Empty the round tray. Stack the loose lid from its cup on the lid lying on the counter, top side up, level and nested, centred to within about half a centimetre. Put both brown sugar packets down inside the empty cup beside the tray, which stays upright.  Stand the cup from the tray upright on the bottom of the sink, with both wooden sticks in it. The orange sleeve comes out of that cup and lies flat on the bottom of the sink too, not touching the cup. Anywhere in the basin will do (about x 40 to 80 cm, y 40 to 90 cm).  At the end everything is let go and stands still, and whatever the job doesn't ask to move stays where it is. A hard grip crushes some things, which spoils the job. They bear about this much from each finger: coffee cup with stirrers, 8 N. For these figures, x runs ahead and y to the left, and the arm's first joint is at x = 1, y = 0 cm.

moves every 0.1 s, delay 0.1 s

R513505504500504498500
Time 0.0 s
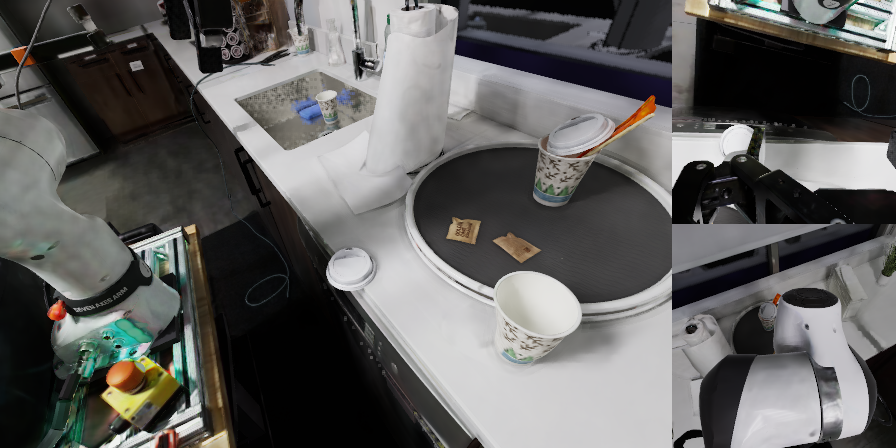C543 R460525342469595503446480582088e365466321

R525509507500507496500
R538514511499511494500
R544517513499514493500
R547518514500515493500
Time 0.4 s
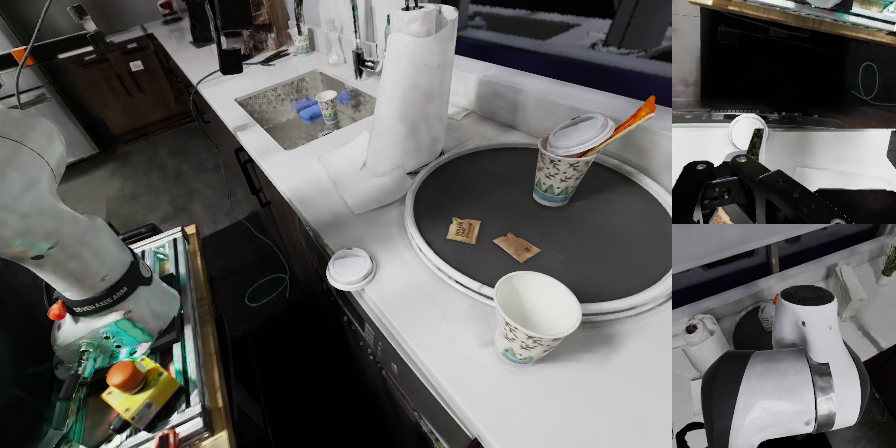C543 R467527344474596504450483585088e367465322

R535512511500512495500
R535511510500512495500
R539510511500513494500
R545511512501515493500
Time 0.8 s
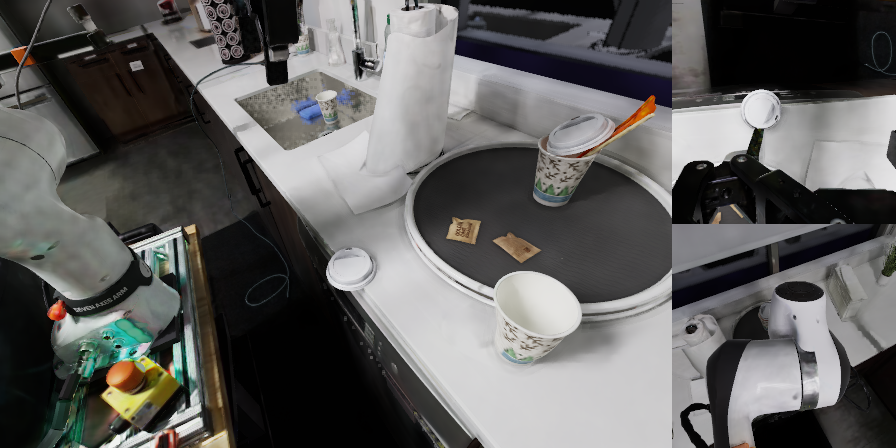C543 R478532347480598505459487590088e373464324

R535507510501512495500
R537508510500512495500
R541508511500513494500
R547510512500515493500
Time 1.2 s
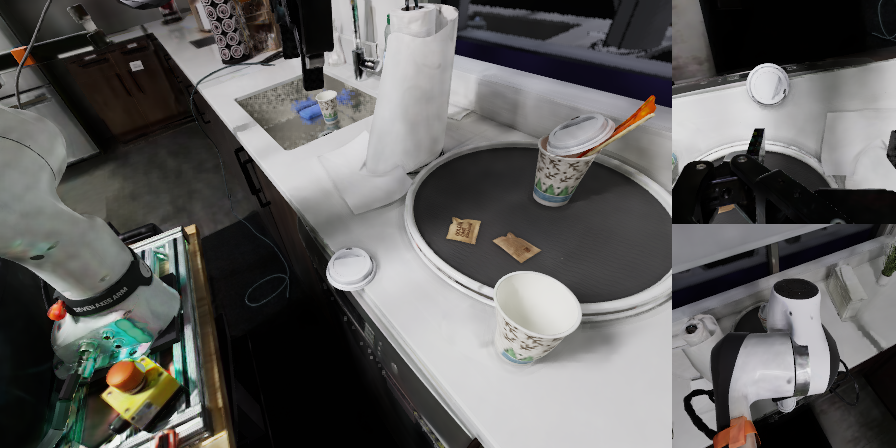C543 R488536350487599507469489594088e378463326

R537507509500512495500
R539509509500512495500
R542509510500513494500
R548511512500515493500
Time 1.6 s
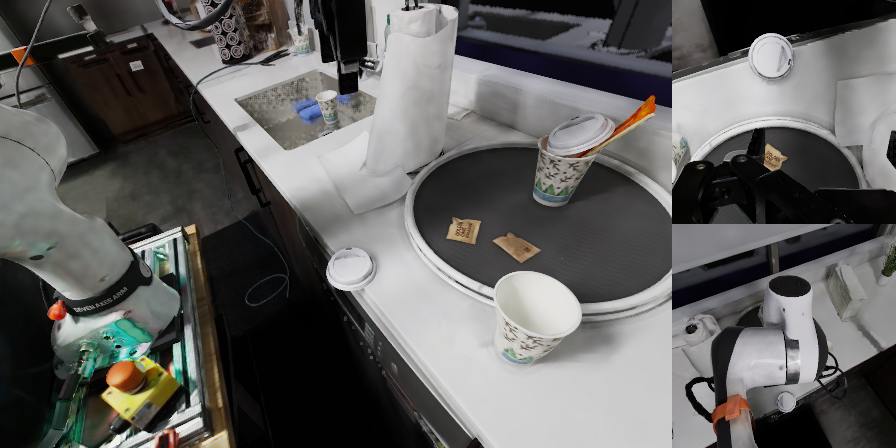C543 R498540353494599508479491597088e384462329

R537508510500511495500
R539509510500512495500
R542509511500513494500
R548511512500515493500
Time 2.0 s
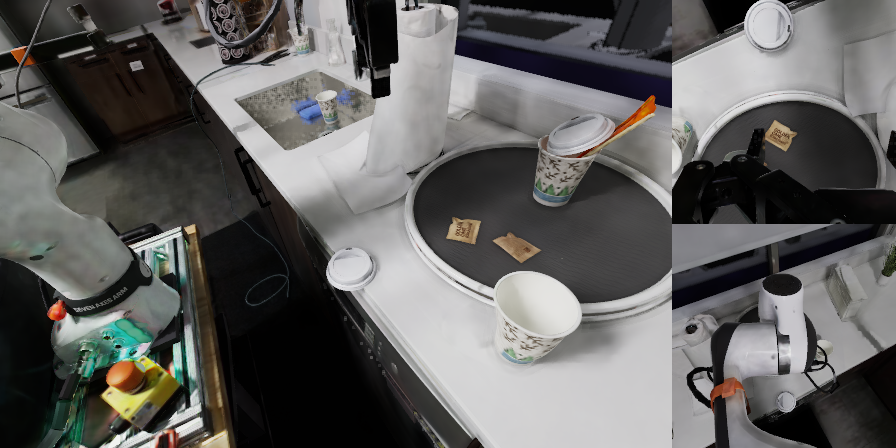C543 R509544356500600508489493599088e390462332

R538508509500511495500
R539509509500511495500
R543510510500513494500
R549511511500515493500
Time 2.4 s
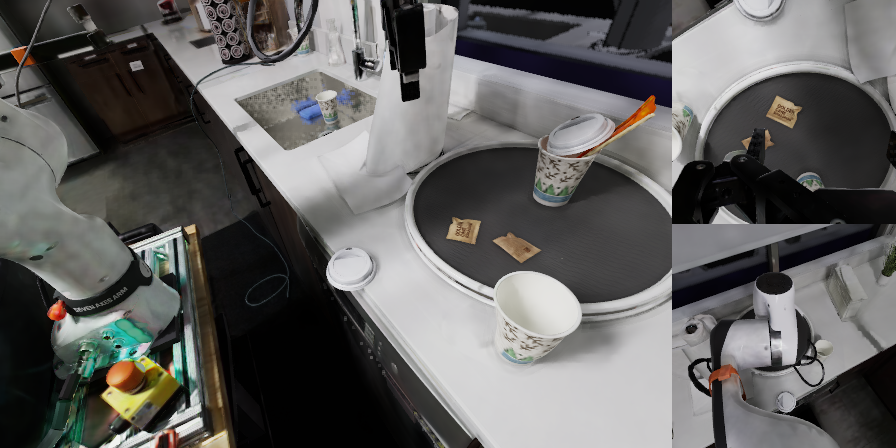C543 R519548359507600507500493600088e397462335

R539509508500511495500
R540510508499511495500
R544510508499512494500
R549511509499514492500
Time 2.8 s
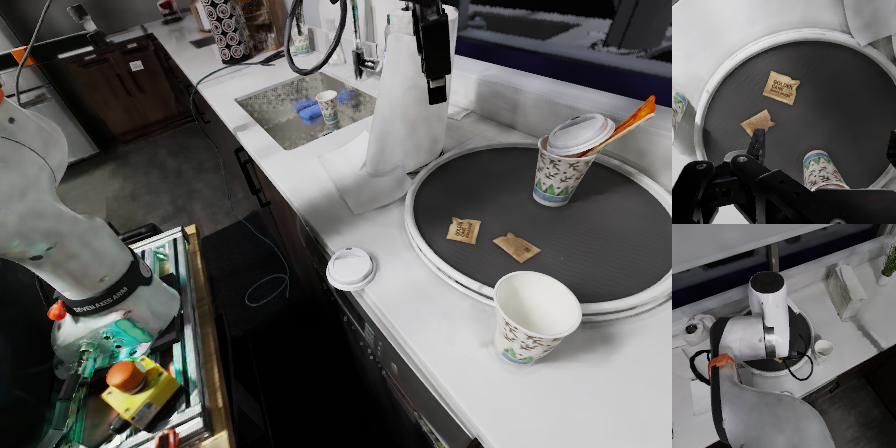C543 R529551362513599506511493599088e404463338

R540509506498511494500
R541510506498511494500
R544510507498512493500
R550511509498514492500
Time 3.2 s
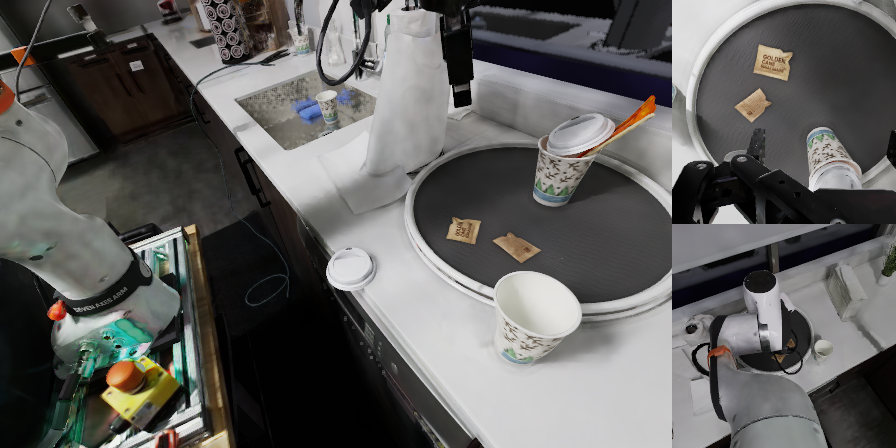C543 R540555365520598504521492597088e412465341

R540509507498511494500
R541511508498511494500
R545511509498512494500
R550512511498513492500
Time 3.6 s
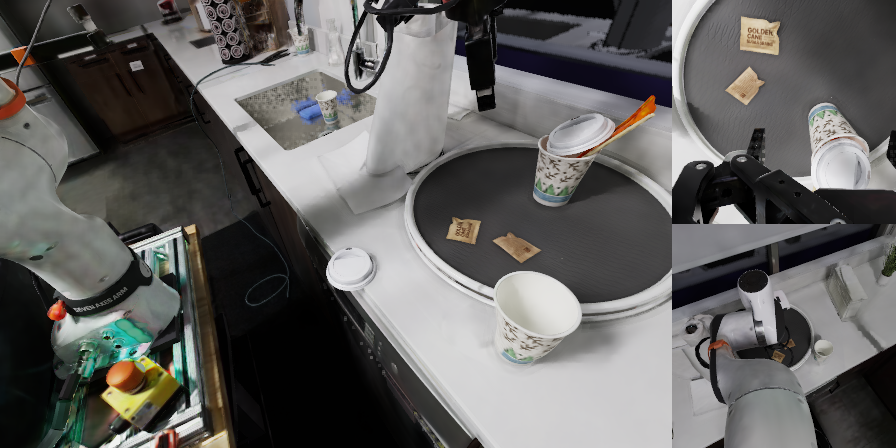C543 R550559367526597500532491594088e420468344

R541509509498510494500
R542510510498511494500
R545510509498512493500
R547510509498512492500
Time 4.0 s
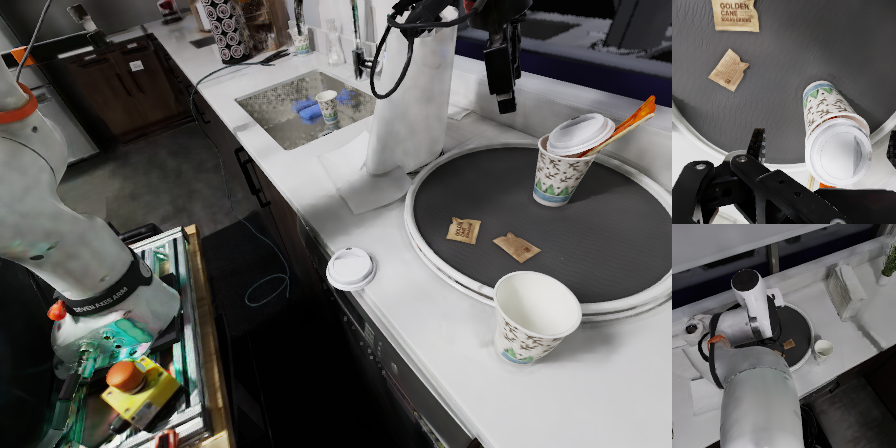C543 R561563370530595497542490590088e428473347

R542509508498510493500
R538508506498509494500
R534506505498508495500
R531504504498507495500
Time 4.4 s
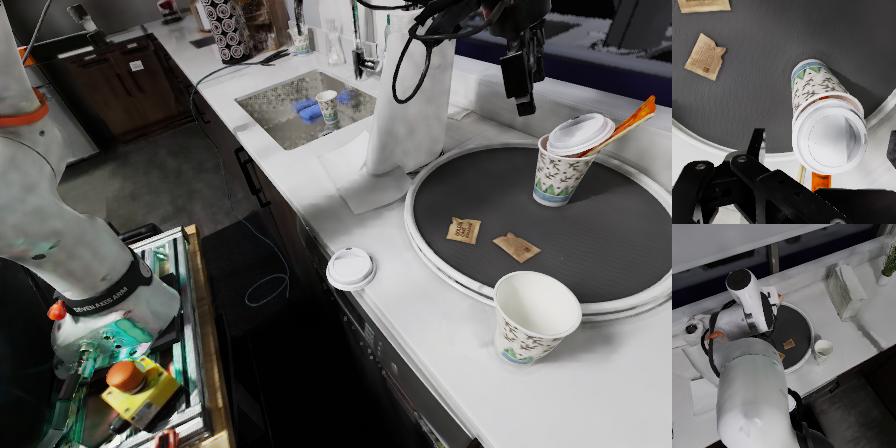C543 R570567373535593493550488586088e435478351

R527502503498506495500
R524501503498506496500
R521501502498505496500
R519501502498504496500
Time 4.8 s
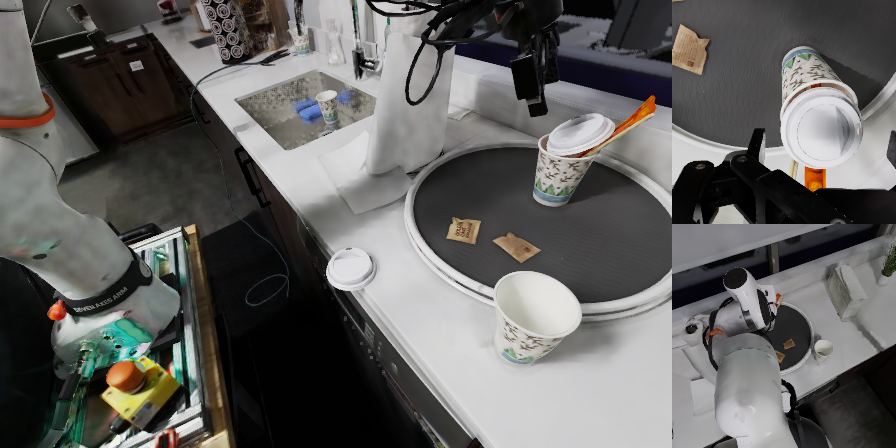C543 R576568374537592491554487583088e439482353

R518501501498504497500
R517500501498504497500
R516500500498504497500
R512499500498503497500
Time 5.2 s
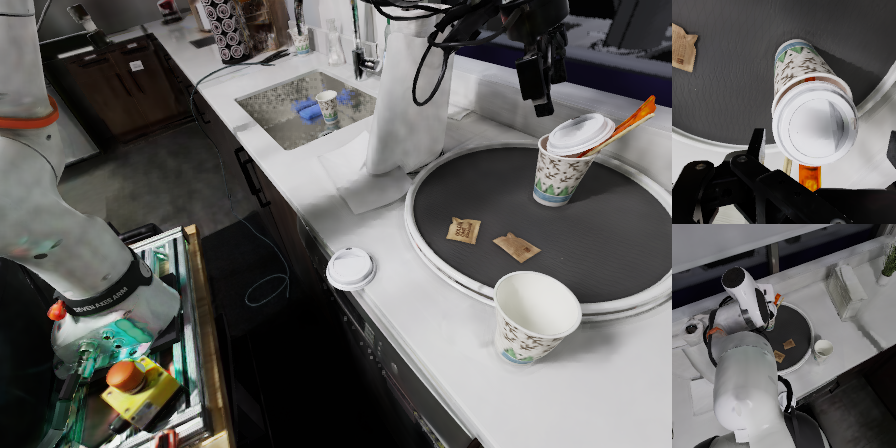C543 R579569375538592489556486581088e441484355

R509498499498502498500
R507497499
R507497498
R506497498
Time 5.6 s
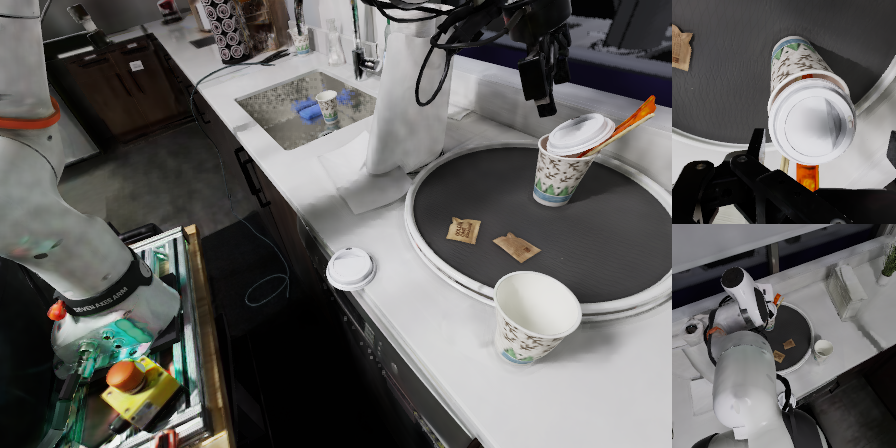C543 R580569375539591489557486581088e442485355

R505499499
R503500500
hold
hold
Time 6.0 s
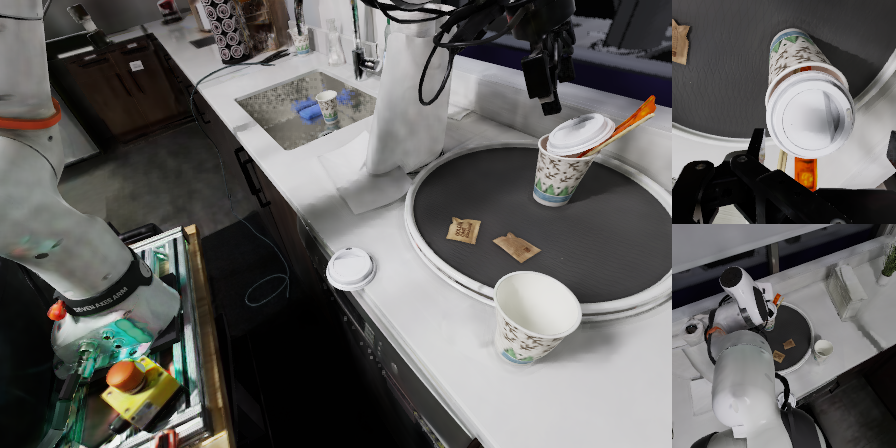C543 R581569375540591487558486581088e442486356

hold
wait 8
R504508497500502500500
R510517494500504500500
R517526492500505500500
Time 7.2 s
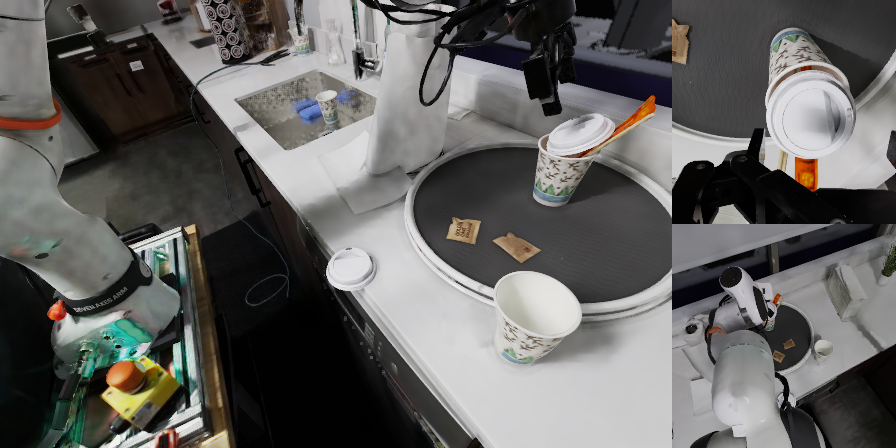C543 R582570375540591487558486580088e443487356

R522533491500506500500
R522531493500505499500
R521526495501503499500
R518521497
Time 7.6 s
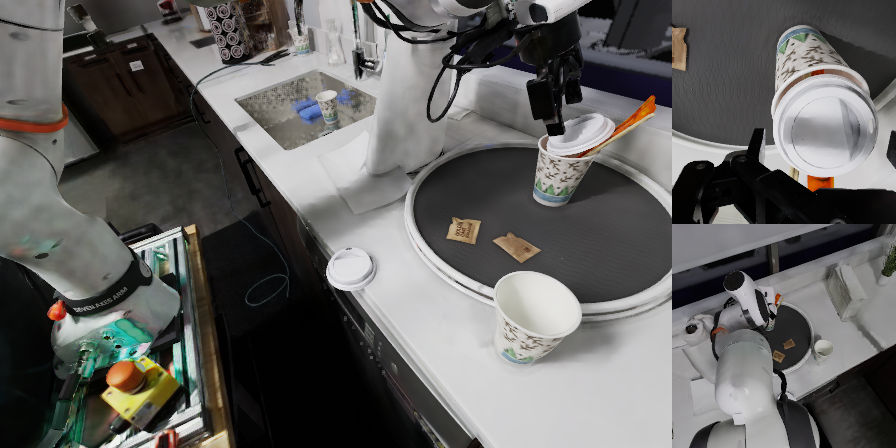C543 R585578372538591483563488577088e447491358

R517517498
R514511499503501498500
R512506501503500498500
R510503502503500498500
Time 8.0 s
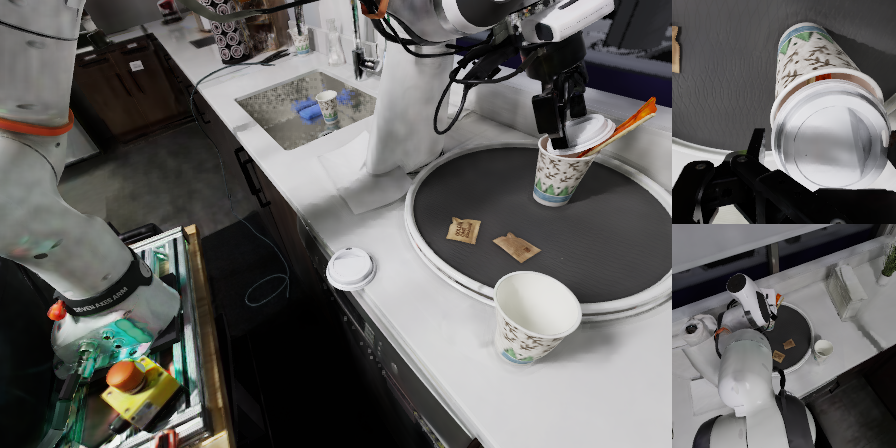C543 R587583370537591482564489576088e450495358

R508501502503500498500
R507501502503500498500
R506502501503500498500
R506502502503500498477
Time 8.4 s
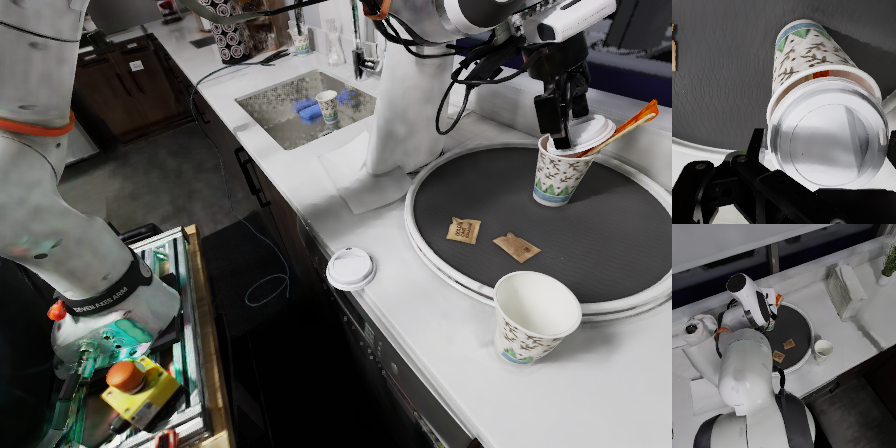C543 R588583371538591482564489576088e451496358

R504502501502500499477
R502502502502499500480
R501501502501499500489
R500501502501499500489
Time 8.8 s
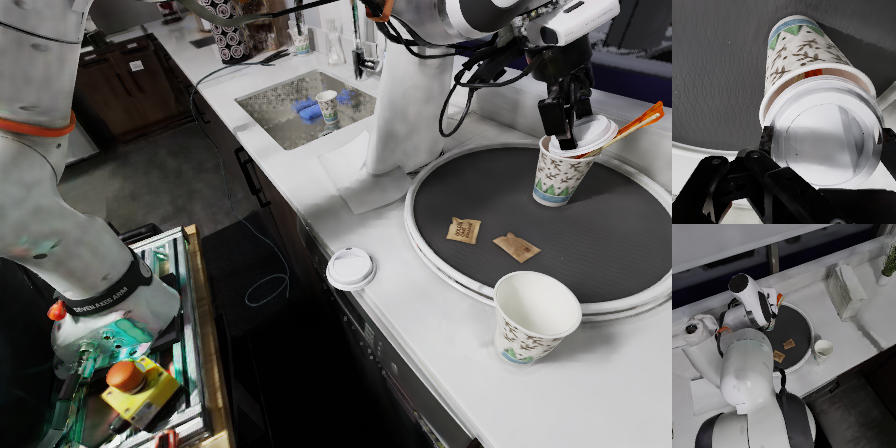C543 R590583370539590483564486576076e451497358

R499501501500499501489
R499501501
R498501500
R498501500
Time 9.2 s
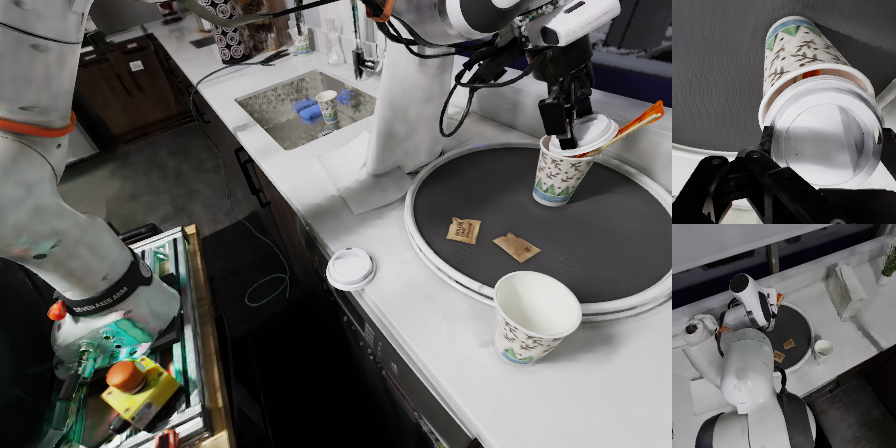C543 R590583371540590484564486576076e451497358

R498501500
R498501500
R498501500
R492491502
R485481505
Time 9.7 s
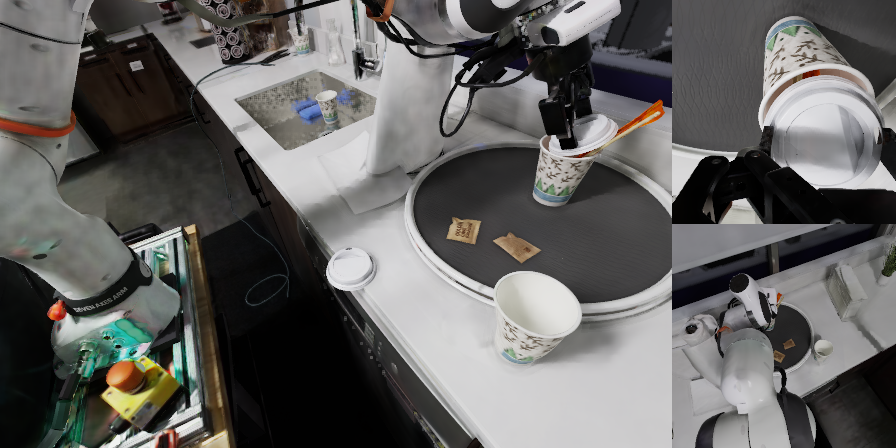C543 R590583371540590484563486576076e451496358

R470479501501501503490
R456479496502502504490
R455483493502503504490
R448491488503504505490
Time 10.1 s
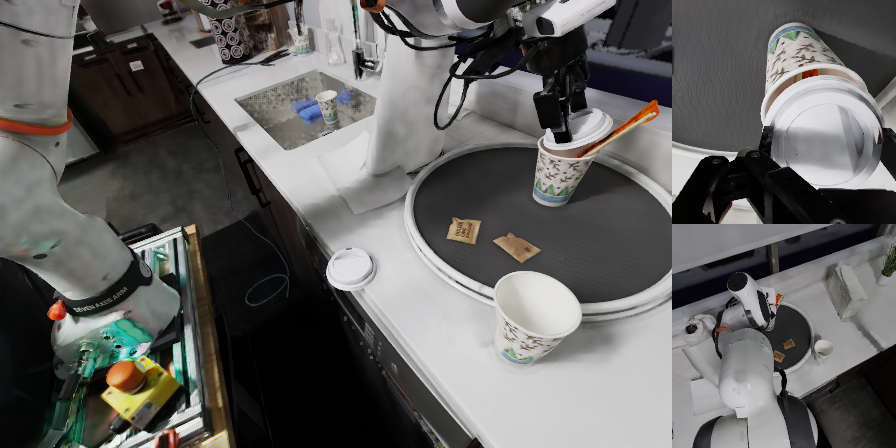C543 R586580372538591485563486576076e449493357

R444498485504504506490
R439504482504505507490
R449502485503504505490
R449502485504504505490
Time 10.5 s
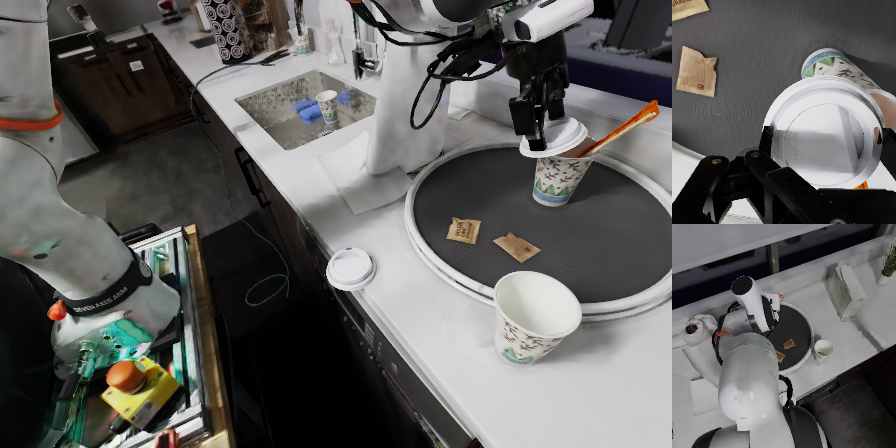C543 R575581368532594487567488574076e443486355

R448502484505505504490
R444504481505505505490
R454501484504504503490
R454501482504504503490
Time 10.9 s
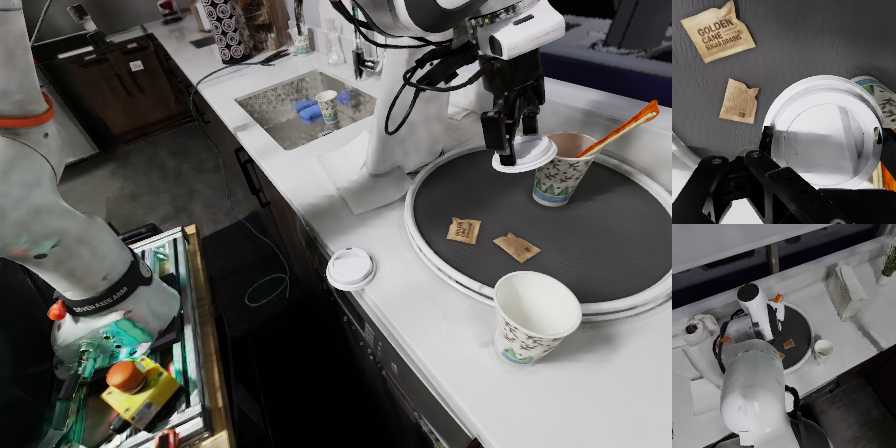C543 R563584364525596488570490571076e438480352

R452502482505504503490
R447505479505504504490
R456502482504503502490
R455502482504503502490
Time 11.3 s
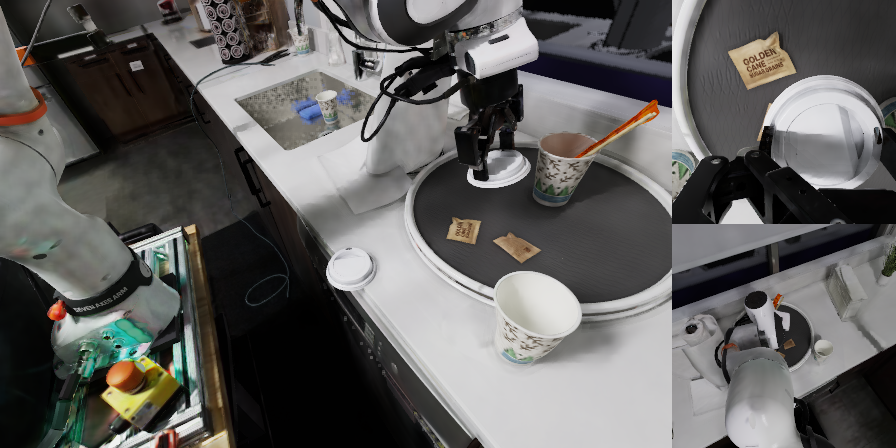C543 R552587360519598491573492568076e432476349

R453502482505503502490
R448504480505504503490
R457502483504503502490
R455502482504503502490
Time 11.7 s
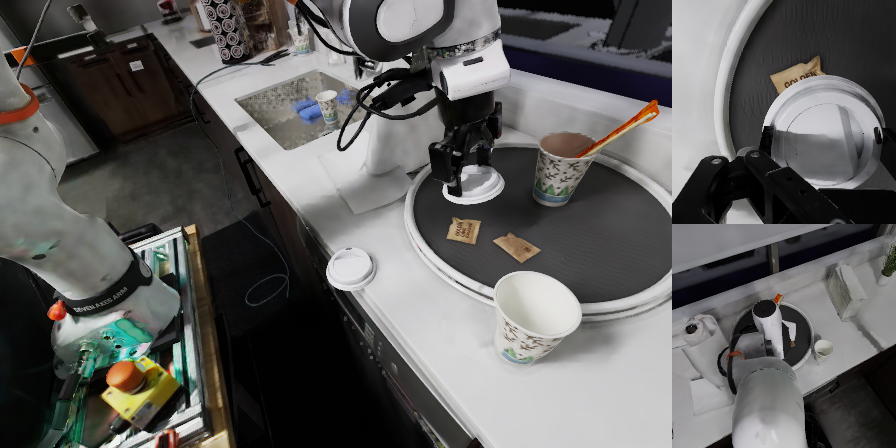C543 R542590356514599494575494565076e427472346

R453503482505504503490
R448505480506504503490
R457502483504504502490
R456502482504504502490
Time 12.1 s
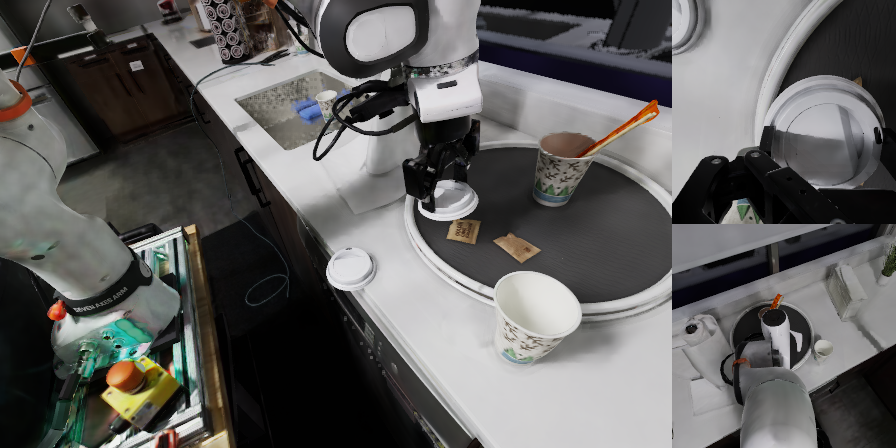C543 R531592352508600497578495563076e422470344

R454503482505504502490
R449506481505504503490
R457503483504503502490
R456503483504504502490
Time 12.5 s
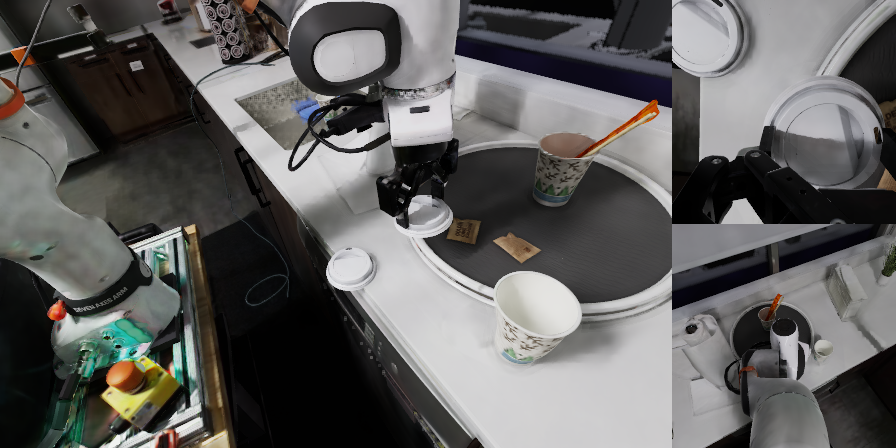C543 R520595347503600500580497560076e418467341

R454503484505504503490
R452505483505504503490
R457503484504504502490
R460502486504504502490
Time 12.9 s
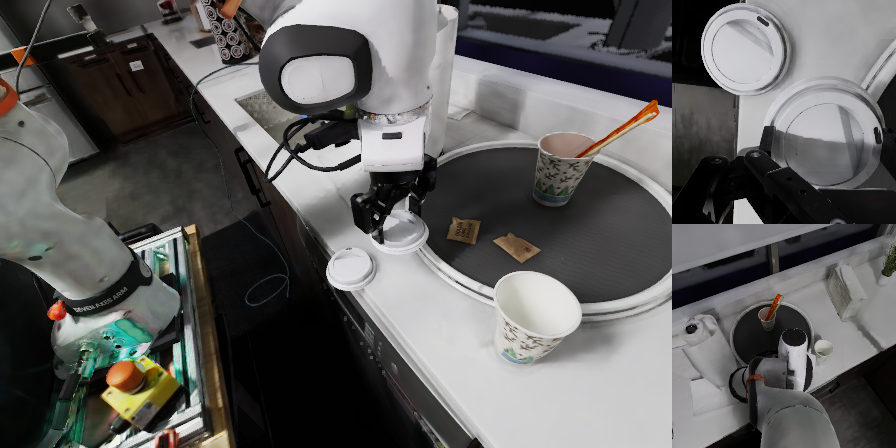C543 R510598343499600504582499558076e413466338

R465501489504503502490
R468500491503503501490
R471500492503503501490
R474499493502502501490
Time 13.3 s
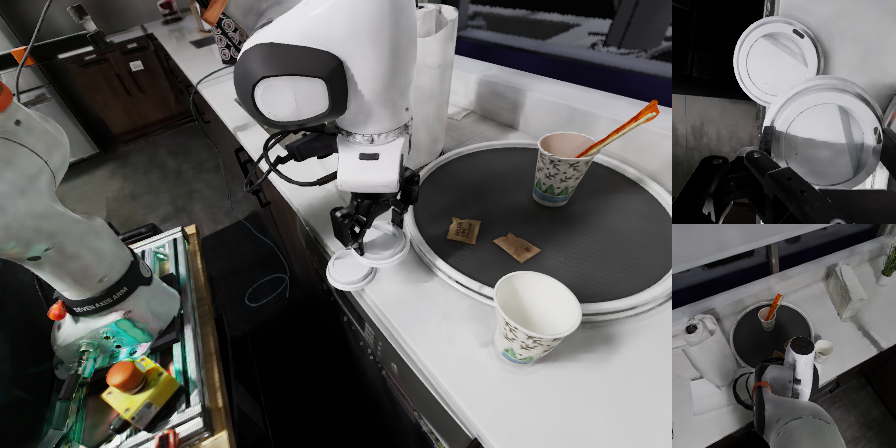C543 R503599340496600506583500556076e410464336

R477498493502502501490
R479498494502502501490
R479498494502502501490
R479498494502502501490
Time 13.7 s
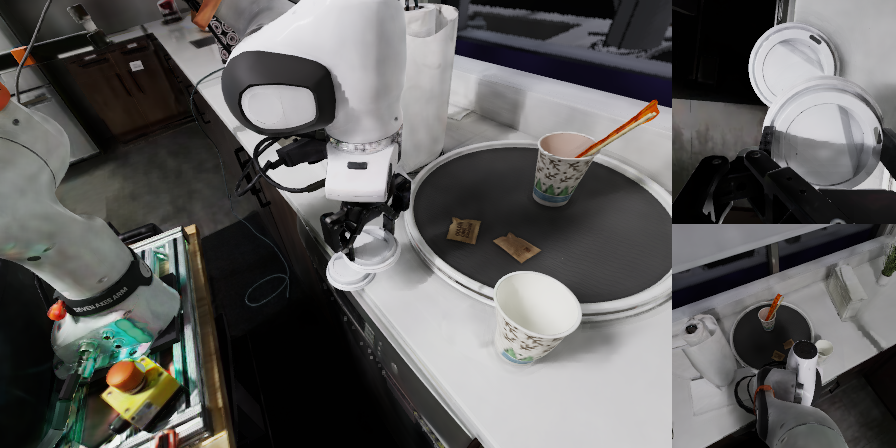C543 R499600339495600507583501555076e408464335

R480498495502502501490
R482497496502502500490
R484496497
R486496498
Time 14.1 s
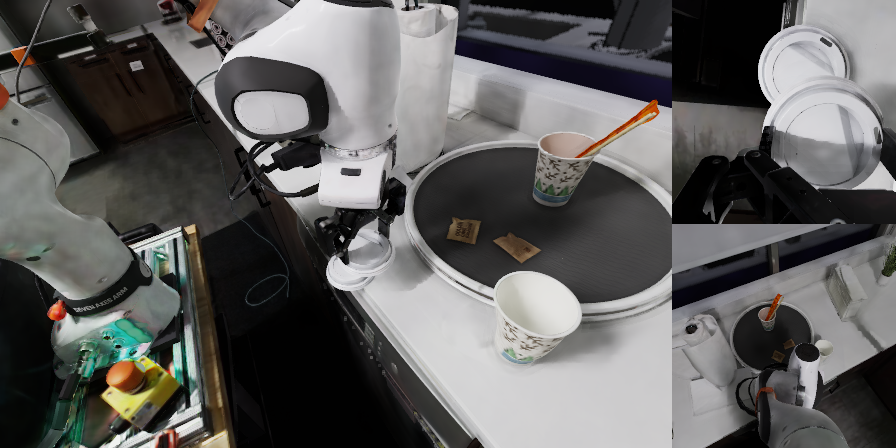C543 R497601338494600507584501555076e407464335

R488496498
R488496498
R488497497
R490497498
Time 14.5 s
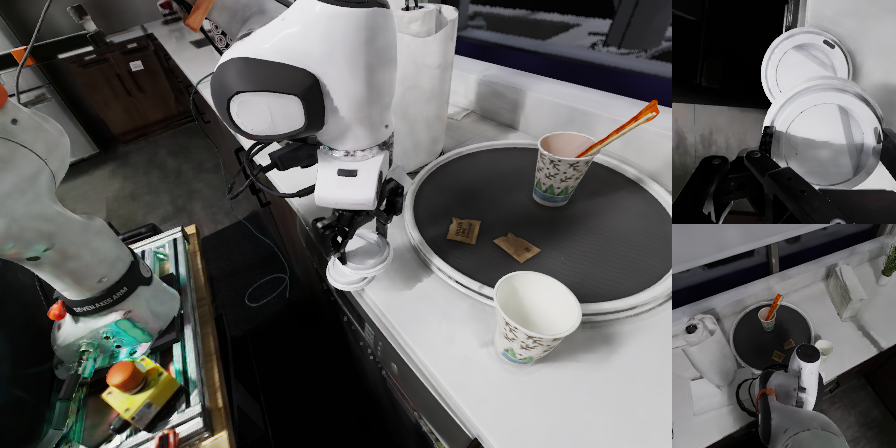C543 R496601337494599508584501554076e406464334

R493497499
R497498501
hold
hold
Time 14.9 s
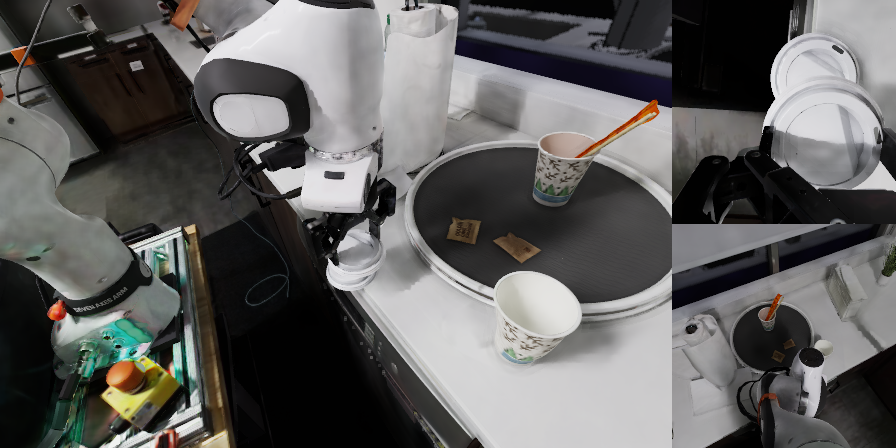C543 R493600337494599509585500553076e403463333

R502502500
R502502500
R502502500
R502502500
R502502499
R502502499
R502502499
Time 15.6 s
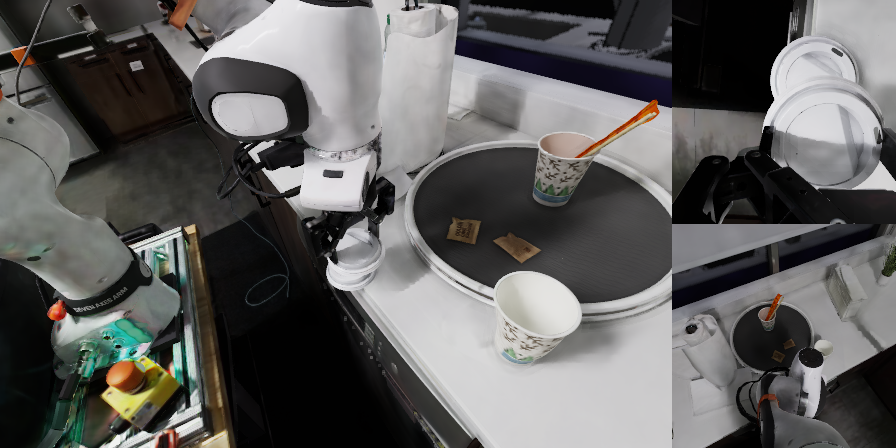C543 R493599337494599510584500554076e403463333

R502502499
R503501499
R503501499
R503500499
R502499499
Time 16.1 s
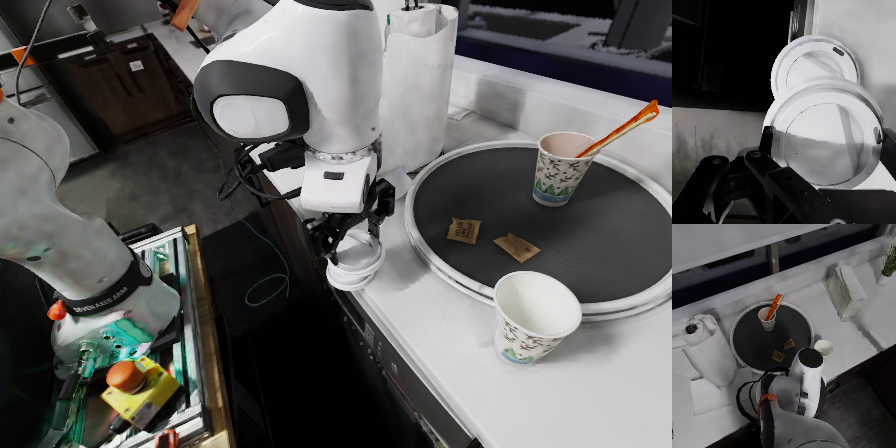C543 R493600337494599509584500554076e403463333

R502499499
hold
hold
hold
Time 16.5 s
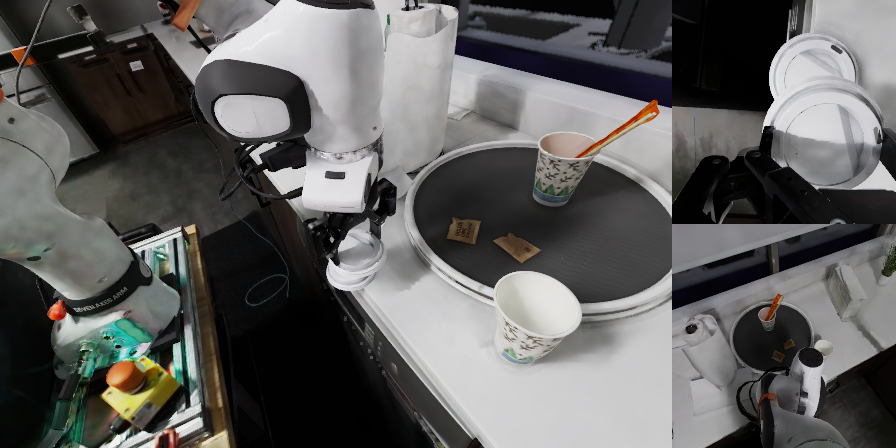C543 R494600337495599509584500553076e403463333

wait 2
R495506508
R491513516
R489519521
R487522522
R487521521
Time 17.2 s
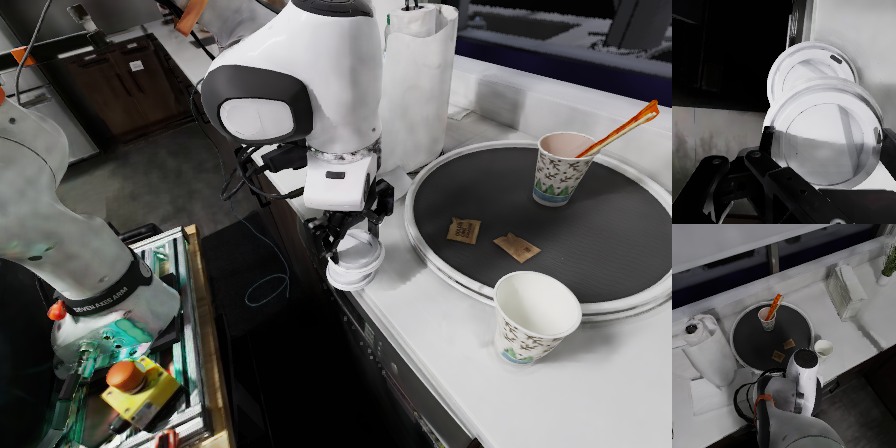C543 R493603340494600508584501555076e405463334

R490515515
R492513512
R494511509502502499490
R494511508502502499490
